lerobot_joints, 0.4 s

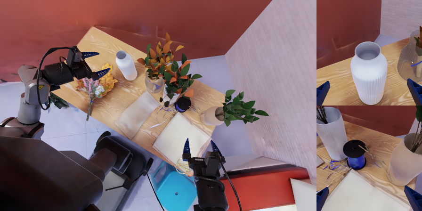R joints 40 -61 -34 -118 76 -40 45, 337 -408 267, 74 33 -59, 41 -91 0, 102. L joints -1 21 8 -131 -141 -61 -75, 455 194 278, 83 -37 -42, -41 -91 0, 102. Camera 290 -219 850, 18 10 -98, 48 -88 0
{"right_j1.pos": 39.7, "right_j2.pos": -60.9, "right_j3.pos": -33.5, "right_j4.pos": -118.2, "right_j5.pos": 75.9, "right_j6.pos": -40.1, "right_j7.pos": 45.3, "right_grip.pos": 100, "left_j1.pos": -1.1, "left_j2.pos": 21.2, "left_j3.pos": 8.1, "left_j4.pos": -130.9, "left_j5.pos": -140.5, "left_j6.pos": -60.6, "left_j7.pos": -75.1, "left_grip.pos": 100}

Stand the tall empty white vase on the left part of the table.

{"right_j1.pos": 39.7, "right_j2.pos": -60.9, "right_j3.pos": -33.5, "right_j4.pos": -118.2, "right_j5.pos": 75.9, "right_j6.pos": -40.1, "right_j7.pos": 45.3, "right_grip.pos": 100, "left_j1.pos": -2.7, "left_j2.pos": 20.8, "left_j3.pos": 7.0, "left_j4.pos": -128.9, "left_j5.pos": -142.0, "left_j6.pos": -60.3, "left_j7.pos": -75.0, "left_grip.pos": 86}
